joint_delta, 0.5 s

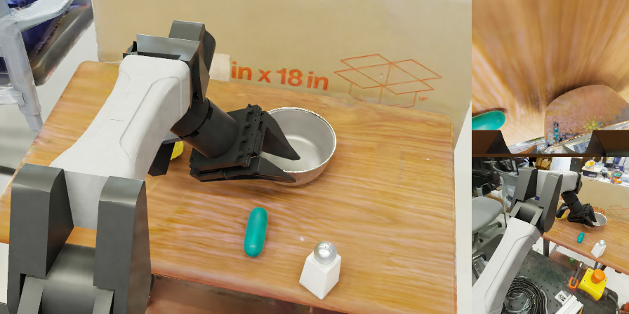R joints 5 152 140 -65 36 -88, 556 -86 57, 23 -57 -79, 97 6 25, 30. Camera 80 -147 639, 62 17 -77, 27 -96 0

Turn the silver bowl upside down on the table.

R499503487514496499474
